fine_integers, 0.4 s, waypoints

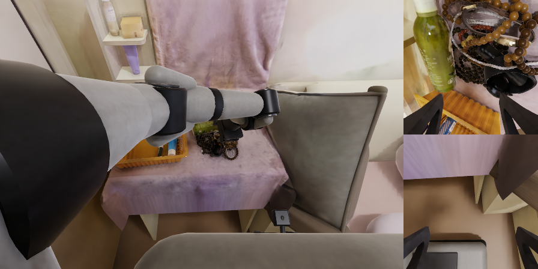R 283 -163 -112, 67 -1 -74, -1 -100 0, 89. L 555 4 86, 38 36 -85, -85 -22 -47, 58. Base. Camera 65 62 580, 70 0 -72, 0 -100 0
28269,-16251,-11220,29275,-173,11293,8937,55523,420,8551,-21069,15161,-1335,5841,0,0,0

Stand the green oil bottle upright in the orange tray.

28255,-16257,-11240,29280,-164,11265,8873,55522,420,8550,-21078,15159,-1319,5945,1969,-31,0
